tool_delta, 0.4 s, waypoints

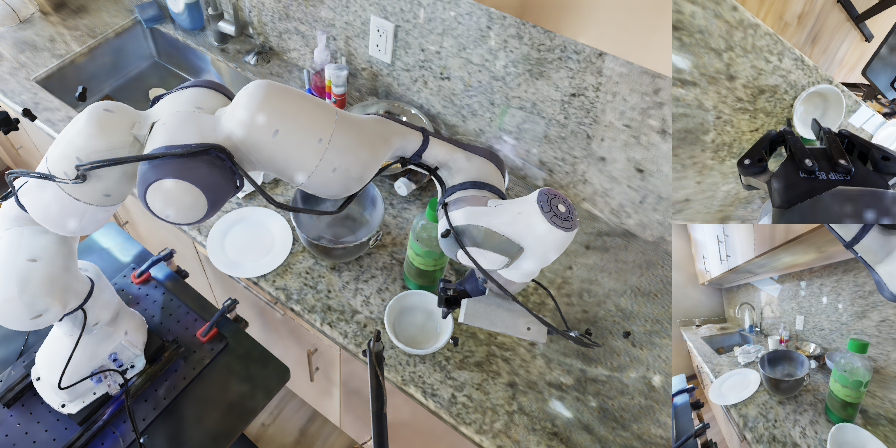R 216 907 450, -22 98 3, -96 -22 15, 40. Camera 1181, 0 81 59, 100 1 0

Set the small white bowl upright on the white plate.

R497491502502499498501
